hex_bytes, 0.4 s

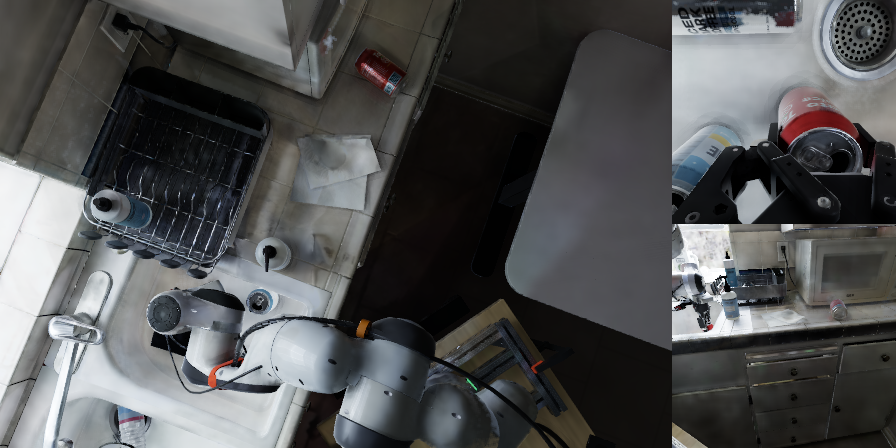R -305 1328 -66, 2 100 -1, -95 2 33, 65. Camera 1219, 1 99 11, 100 -1 0

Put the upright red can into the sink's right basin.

8058027F87F07FF801406
